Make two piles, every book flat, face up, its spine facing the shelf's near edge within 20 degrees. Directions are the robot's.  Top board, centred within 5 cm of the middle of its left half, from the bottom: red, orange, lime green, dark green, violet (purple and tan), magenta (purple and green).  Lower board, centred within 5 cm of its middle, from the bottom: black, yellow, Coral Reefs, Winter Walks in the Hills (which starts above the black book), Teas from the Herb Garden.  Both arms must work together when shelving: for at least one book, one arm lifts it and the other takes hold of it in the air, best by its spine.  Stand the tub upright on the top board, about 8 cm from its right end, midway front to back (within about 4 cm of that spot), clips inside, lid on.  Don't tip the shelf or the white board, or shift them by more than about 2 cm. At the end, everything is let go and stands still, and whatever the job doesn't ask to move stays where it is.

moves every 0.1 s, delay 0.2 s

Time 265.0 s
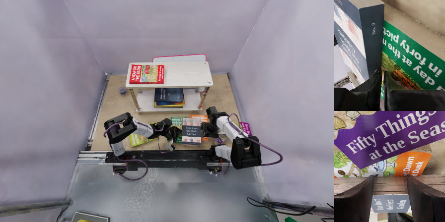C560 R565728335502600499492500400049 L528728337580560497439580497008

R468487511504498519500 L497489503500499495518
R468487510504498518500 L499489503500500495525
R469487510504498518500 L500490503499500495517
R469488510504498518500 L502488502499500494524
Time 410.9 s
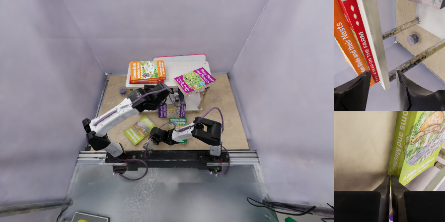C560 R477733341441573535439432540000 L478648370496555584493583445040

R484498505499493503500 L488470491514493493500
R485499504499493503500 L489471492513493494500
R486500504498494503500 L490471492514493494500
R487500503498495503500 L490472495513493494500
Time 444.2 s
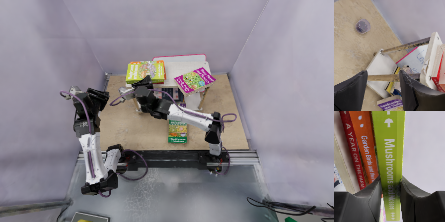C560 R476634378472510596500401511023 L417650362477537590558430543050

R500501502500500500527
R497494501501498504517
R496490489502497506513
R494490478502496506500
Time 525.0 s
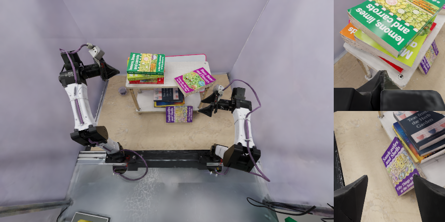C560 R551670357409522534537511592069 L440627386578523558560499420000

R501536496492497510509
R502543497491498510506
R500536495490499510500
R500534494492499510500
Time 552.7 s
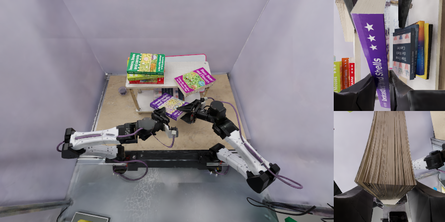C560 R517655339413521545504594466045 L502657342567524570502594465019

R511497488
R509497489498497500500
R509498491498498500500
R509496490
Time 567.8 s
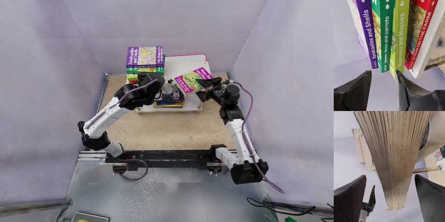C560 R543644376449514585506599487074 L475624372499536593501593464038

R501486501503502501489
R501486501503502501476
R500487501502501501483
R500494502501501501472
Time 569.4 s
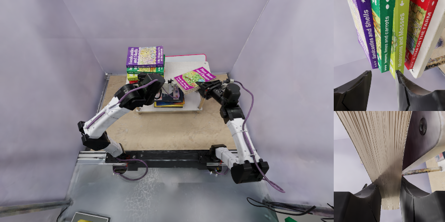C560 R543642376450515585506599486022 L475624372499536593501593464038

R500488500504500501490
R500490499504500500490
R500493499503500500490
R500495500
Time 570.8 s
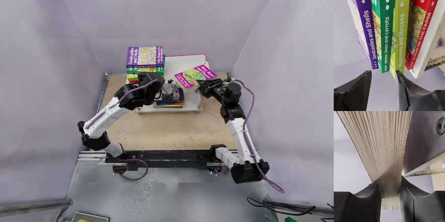C560 R543637376451511586505599490022 L476624371502536593500593464038

R489495479495490501490 L496493490500519492505
R483511472491485502490 L502500493500519494500
R479515465491481503490 L509508494499520496500
R478515465492481503490 L510514496499519498500
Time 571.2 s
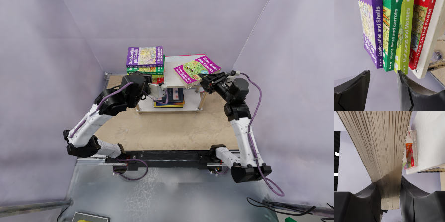C560 R542624372446504584504600498022 L472618366524533591504594465043

R474515460492478503490 L506510491500521496507
R472520460491477503490 L505505487502523493507
R476525470489480502490 L505505488502520494505
R476527470488479502490 L507506485502522493500
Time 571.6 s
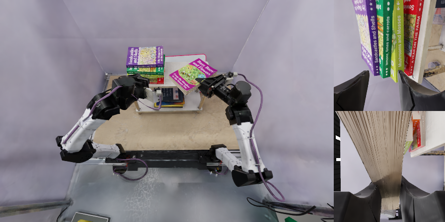C560 R536621361433501575501600500022 L472621364539534586500593463047

R475524469489478503490 L511508484503524493500
R480523476490482502490 L512511489502520495500
R479521472491479502490 L512511484502522494507
R478519471492478502490 L514508480504525493507
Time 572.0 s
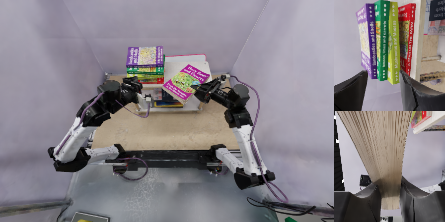C560 R528622350419501558498600496022 L470623358557529577500594465049

R475524469491474502490 L513514476504528492509
R473530467489472501490 L513515470505531492505
R474535470489471500490 L518515466506533491507
R475538473488472500490 L522516465507535492500
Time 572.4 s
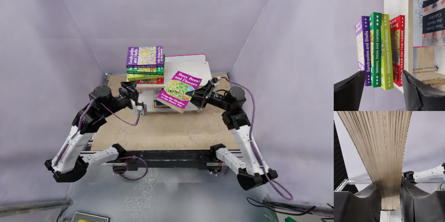C560 R522624340408499539496600495022 L469626353572523566500594467059

R476540476488472499490 L524518464507536492505
R478540478487474498490 L524520466506534493500
R485533484489480498490 L520514472505528494500
R491525490491487498490 L518511472506526495500
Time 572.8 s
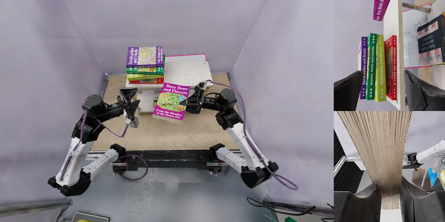C560 R515629332401498516497600491022 L471630345586514549501596472064

R497520496492493498490 L515509476506523495500
R498519500492497497490 L512514479504521496500
R498521503490498496490 L510513483503517497500
R498523504489498495490 L508510485502515498500
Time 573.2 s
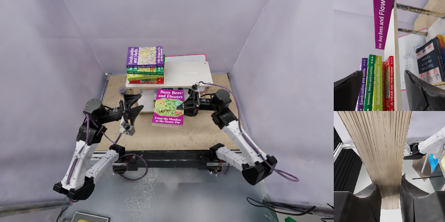C560 R513631328400496503496599491022 L475633338596505528501598479065

R498524504489498495490 L507510487501513498500
R498522504490499495490 L506511488500512498500
R498516504492500496490 L506513490499512499500
R499509502495500497490 L506513490498511499500
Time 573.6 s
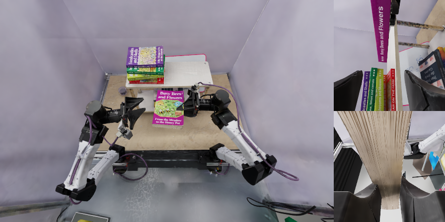C560 R513633328400498502497599487022 L477633334598502517501599484065

R500504501 L505513492497510499500
L504514495496507500500
L502514498495505500500
L501513499495503501500
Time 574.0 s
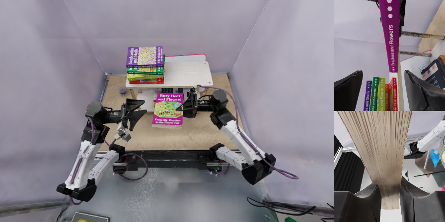C560 R512637329400501502501598481022 L479633331600500507501599487065

L501514501494502501500
L500515502494502501500
L500515502494501501500
L500513502494501501500
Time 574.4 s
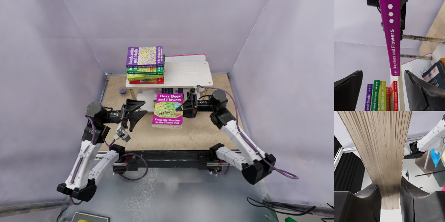C560 R512637329400501502501598480022 L479633330600499505502599488065

L500508501496500501500
L499503500
L499503501
L499503501
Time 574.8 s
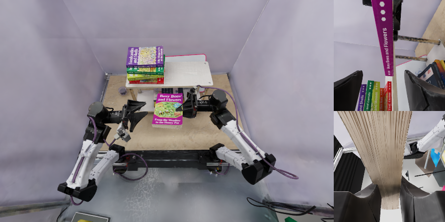C560 R512637329400501502501598480022 L479636330600500504501599484065

R500498500 L500503500
R500498500 L500502500
R500498500
R500498500
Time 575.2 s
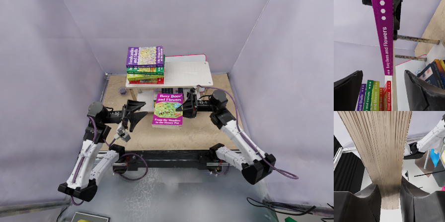C560 R512637329400501502501598481022 L479636330600500505500599483065

R500498499
R500498500
R500498499
R500498500
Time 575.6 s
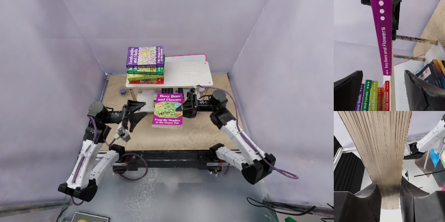C560 R512637329400501502501598481022 L479636330600501505500598482065

R500498500
R500498500
R500498500
R500498499
R500498500
R500498500
R500498500 L510500501
R500498500 L520501501501501499500
L527501502
L527501507
L522502513501495499500
L514500514502494499500
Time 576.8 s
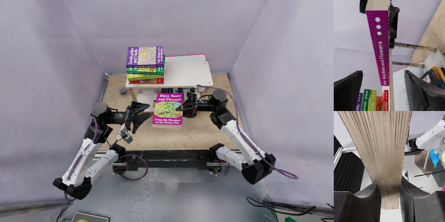C560 R512637329400501502501598481022 L485637328600501499499598482065

L511498511503495498500
L509497508503496498500
L511497505503498498500
L512498504502499498500
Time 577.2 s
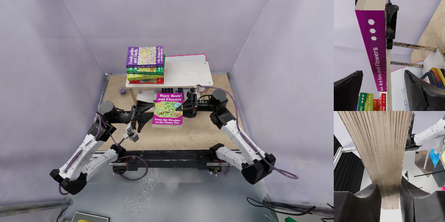C560 R512637329400501502501598482022 L489638330600501502499598480065

L512498505502499498500
L512498505502499498500
L510498504503499498500
L507497503503499498500
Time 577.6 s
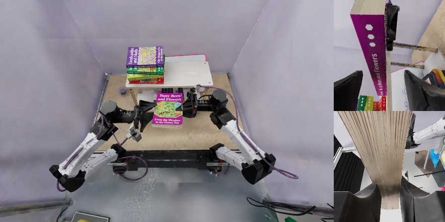C560 R512637329400501502501598482022 L492638331600501502499598480065

L504496502503499498500
L503496501503499498478
L503496500503500498478
L503496500503500498484
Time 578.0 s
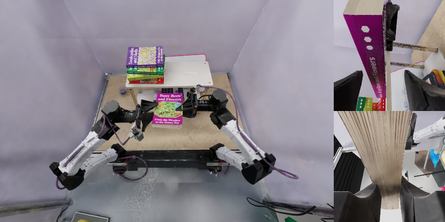C560 R512637329400501502501598482022 L493639331600502503499598480063

L502497500502500498500
L502498501
hold
hold
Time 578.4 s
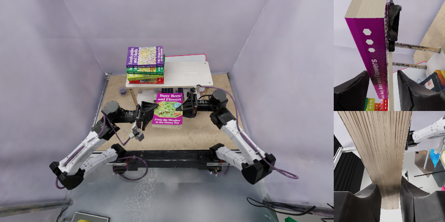C560 R512637329400501502501598482022 L494638331600500503501598482043

L500500500500500500478
L499501499500500500478
L499501499500500500483
hold
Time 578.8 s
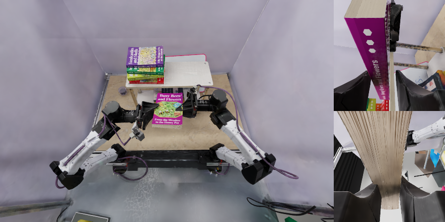C560 R512637329400501502501598482022 L494637332600499504501599483031

hold
hold
hold
L500502499499500501477
L500501499499500501477
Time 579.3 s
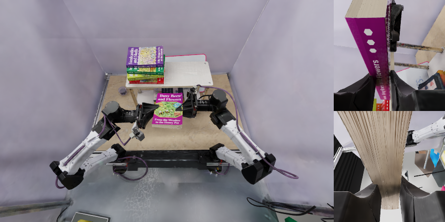C560 R512637329400501502501598481022 L494637332600499504502599483023

L500501499499500501479
L500501499499500501479
L500501500499500501479
hold
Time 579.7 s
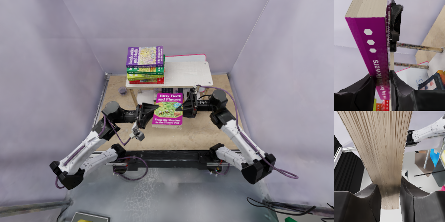C560 R512637329400501502501598481022 L494637332600499504502599483022

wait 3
R500499500500500500514
hold
hold
R500500499500500500490 L500496500
R500500499500500500488 L500495500
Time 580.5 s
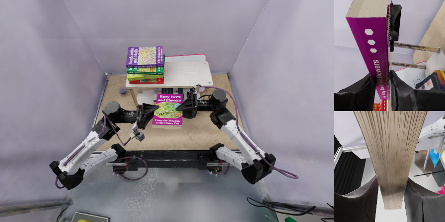C560 R512637329400501502501598482036 L494639331600501503500598481022

R500500500500500500491 L500496500
hold
hold
hold
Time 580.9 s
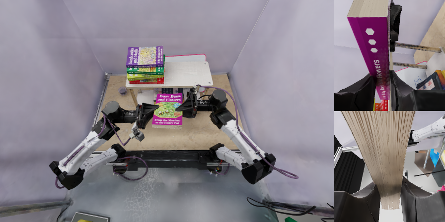C560 R512637329400501502501598482025 L494638331600500504501598482021

R500500499500500500523
R500500500500500500523
R501500500499500500517
R500503500 L499493501503500497490
R500503500 L499493501503500497490
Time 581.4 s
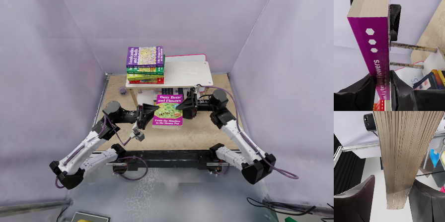C560 R512636329400501502500599483048 L494639331600502503499598480021

R500503499 L499493500503500497490
R500503500 L499493501503500497490
R510503500 L500494501503500497490
R518504500 L500495501502500498490
R523505500 L500495500
R517507498497499499500 L499497499
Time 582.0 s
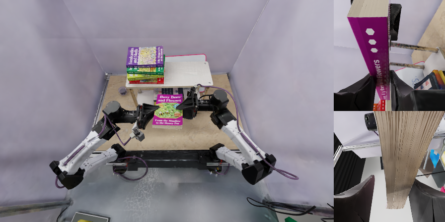C560 R514635329400500503499599484048 L494639332600501503500598481021

R513510497496497498500
R511512498495497498500
R512513501495498498500
R511514501494498498500
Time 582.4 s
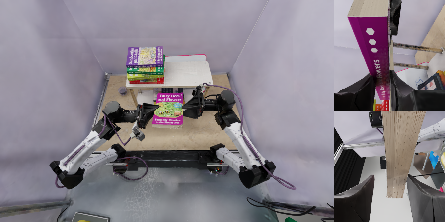C560 R519633328400499503498599487048 L494637332600499503501598483021

R510514501494498498500 L500502500
R509514501494498498500
R509515502493498498500
R507515503493498498500 L499498500
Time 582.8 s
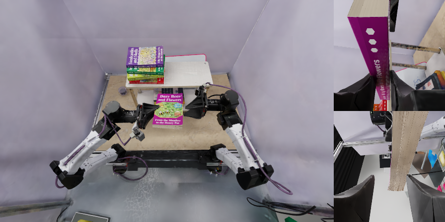C560 R523633328400499503498599488048 L494638332600501503500598481021

R504515503492498498500 L499497500
R502514503492498498500 L500497500
R500514504492499498500 L500498500
R500514505493499498500 L500497500
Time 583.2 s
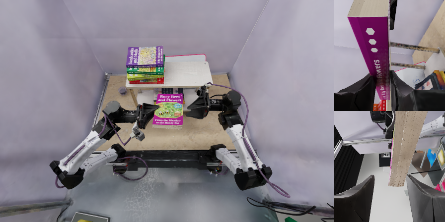C560 R525633327400499502499599488048 L494639332600501503500598481021

R500514505492500498500 L499497499
R500514505492500498500 L500497499
R500511504494500499500 L500497499
R500507503497500499500 L500498500
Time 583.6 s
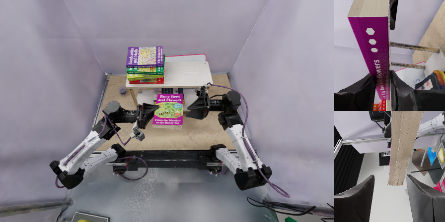C560 R525634328400500502500599485048 L494639332600501503500598481021

R500502501 L500498500
L500498500
L500498500
R500498500 L500498500
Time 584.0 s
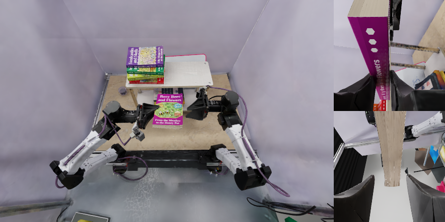C560 R525636328400501502501598481048 L494639332600501503500598481021

R500498500 L500497499
R500498500 L500498499
R500497500 L500498500
R500497500 L500498500
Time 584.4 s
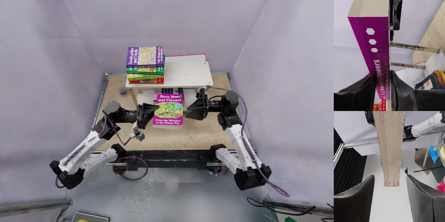C560 R525637328400501502501598481048 L494639332600501503500598481021

R500497500 L500498500
R500497499 L500498500
R500497499 L500498500
R500497499 L500498500
R500498499 L500498500
L500498500
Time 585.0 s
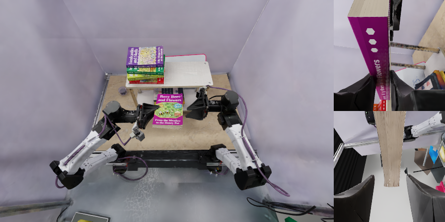C560 R525636328400501502501598482048 L494639332600501503500598481021

L500498499
L499498500
L499498500
R505502508500507499500 L493486504501492500490
R509505515500515498500 L486473507501485501490
R509505515499515498500 L486474507501485501490
R510507517498518497500 L482473510500481502490
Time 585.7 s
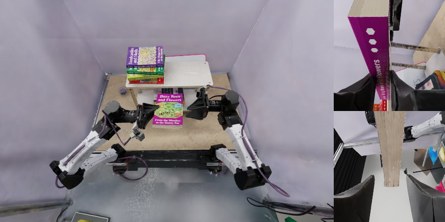C560 R525636329400501504500598483048 L494637332600500505501598482021

R511508519498520496500 L479480513498478504490
R510508519498518496500 L482491513496480505490
R512509521498520495500 L478484515497478505490
R514510521497521494500 L475483517498476505490
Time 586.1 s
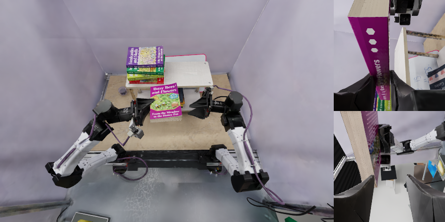C560 R529637333402503520500599483048 L489624333598497520506599486021

R513509519498519495500 L479488516497479506490
R515510520497520494500 L477484519498477506490
R517511520497521493500 L475484522498475506490
R515509517498518494500 L480490520498479506490
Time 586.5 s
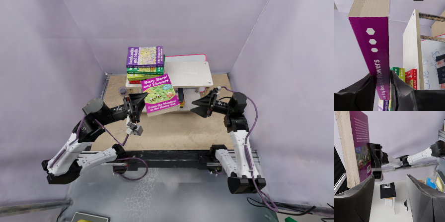C560 R532638338407507537501599483048 L483615335593498537508599487021

R518510518498520493500 L480486523498477506490
R520512519497522492500 L478484526498474506490
R526511521497525491500 L479479531499471506490
R529511522498527490500 L481477535499469506490
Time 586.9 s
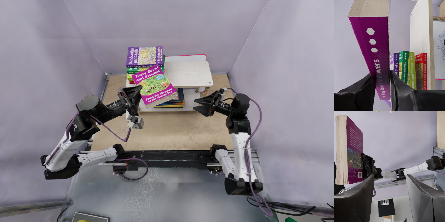C560 R538640343417513554504598482048 L478608341583501556507599488021

R532512522497527489500 L482483538499468507490
R533513521497527489500 L483487539498467507490
R536512520497528489500 L486492539498468507490
R538512519497528489500 L487494539498469507490
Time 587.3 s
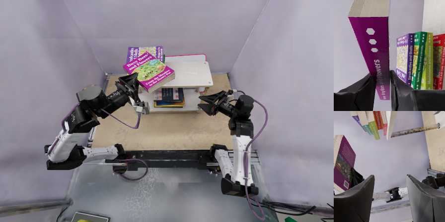C560 R546642349435521573508598479048 L476598351565503576507599490021

R540511518497528488500 L489497539498469507490
R541509518497528488500 L487495539499469506490
R543509517497528488500 L487496540500469505490
R545509517496528488500 L486498542499468505490
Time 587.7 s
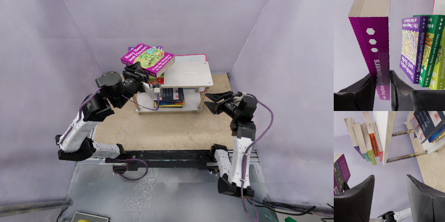C560 R556644354457528586512596475048 L478596364543507590504599490021

R548509516496528488500 L486500543500468506490
R549508516496528488500 L487499542500468505490
R551508515496528487500 L487503540501468506490
R552508514496529487500 L487504538501468505490
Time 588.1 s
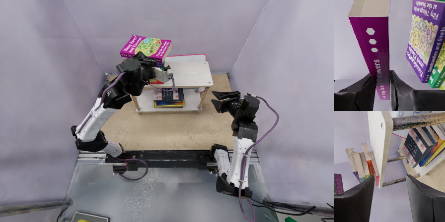C560 R565645358479532592514594470048 L478595376520508598504600491021

R552506513496528487500 L486519529501476505490
R550504511497527488500 L486528520501483504490
R542503508498522490500 L486530509500489503490
R530502505499516493500 L485522502501493500490
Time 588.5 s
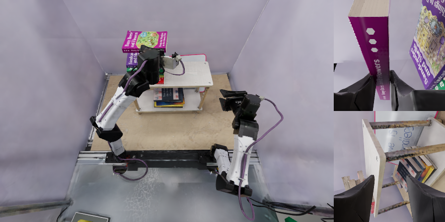C560 R579647362508537592517591462048 L479601391493508599500600492021

R519499503500510495500 L483510497504495497490
R512497502501507497500 L481508495504496497490
R509497503501505498500 L482506495503496498490
R507497503501503498500 L485505496503496498490
